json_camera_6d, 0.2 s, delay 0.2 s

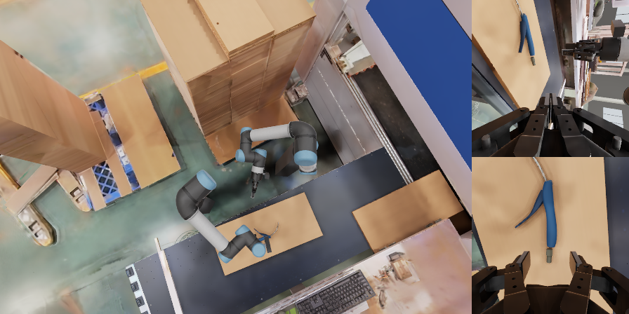R 125 561 1684, 0 20 98, 20 96 -20, 50. L 112 248 1705, -17 97 15, -6 14 -99, 1. Camera 1941, 0 -20 -98
{"right": {"position": [0.125, 0.561, 1.684], "rotation": [0.979, -0.199, 0.042, 0.204, 0.959, -0.199], "gripper": 0.050}, "left": {"position": [0.112, 0.248, 1.705], "rotation": [0.984, 0.176, -0.039, -0.064, 0.139, -0.988], "gripper": 0.001}}

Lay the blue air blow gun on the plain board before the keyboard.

{"done": true}
